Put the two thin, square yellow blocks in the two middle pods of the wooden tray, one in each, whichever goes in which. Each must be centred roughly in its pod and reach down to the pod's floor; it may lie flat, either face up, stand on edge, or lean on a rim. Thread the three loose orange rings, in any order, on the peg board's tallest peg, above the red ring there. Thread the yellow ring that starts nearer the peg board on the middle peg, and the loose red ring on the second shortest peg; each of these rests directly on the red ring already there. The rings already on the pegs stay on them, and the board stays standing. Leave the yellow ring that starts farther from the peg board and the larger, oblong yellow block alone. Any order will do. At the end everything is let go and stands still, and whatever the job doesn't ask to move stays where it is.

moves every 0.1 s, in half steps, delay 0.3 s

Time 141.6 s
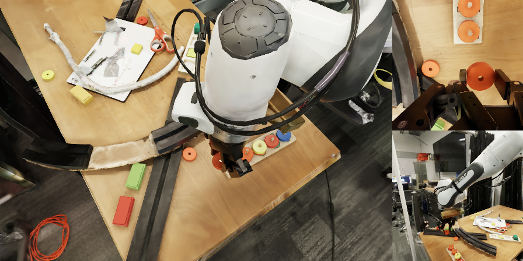C562 R516630301501600500549500413036e575512390

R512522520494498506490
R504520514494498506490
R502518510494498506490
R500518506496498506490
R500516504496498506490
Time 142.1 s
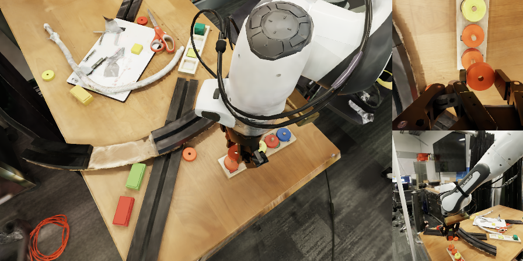C562 R524636306503600502548501413036e578509392

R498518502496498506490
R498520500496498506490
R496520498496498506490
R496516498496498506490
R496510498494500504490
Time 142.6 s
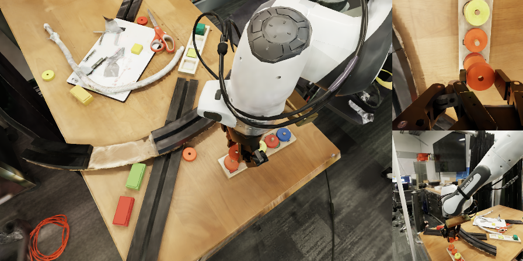C562 R525638308502600502548501413036e578510392

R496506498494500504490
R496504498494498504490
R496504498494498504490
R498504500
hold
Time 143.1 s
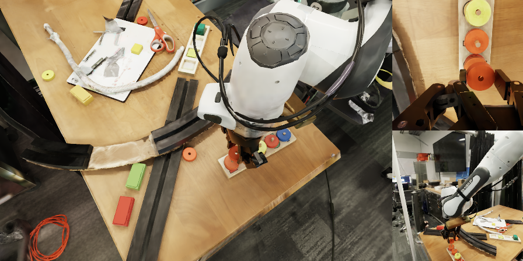C562 R525640308502600502548501412036e577510391

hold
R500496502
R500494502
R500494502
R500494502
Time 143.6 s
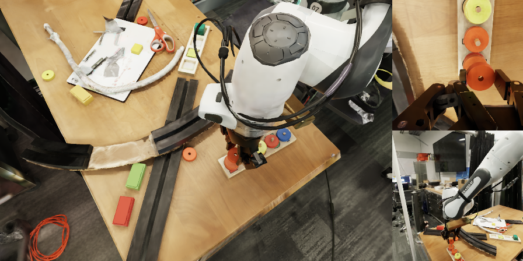C562 R524641307500600500549500413036e577510391

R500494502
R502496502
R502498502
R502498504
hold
